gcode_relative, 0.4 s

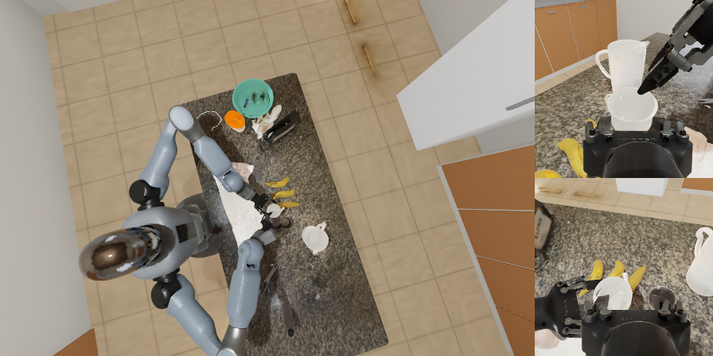R 496 -71 235, 46 27 -84, 32 -94 -12, 70. L 496 -33 174, 50 -64 -58, -79 -62 0, 67. Camera 476 8 1329, 3 12 -99, 96 -29 0

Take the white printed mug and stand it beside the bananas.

T1 G91 G1 X-0.7 Y0.5 Z5.5 A-0.2 B0.0 C0.1 S103.1
T2 G91 G1 X0.0 Y0.0 Z0.0 A0.0 B0.0 C0.0 S25.7
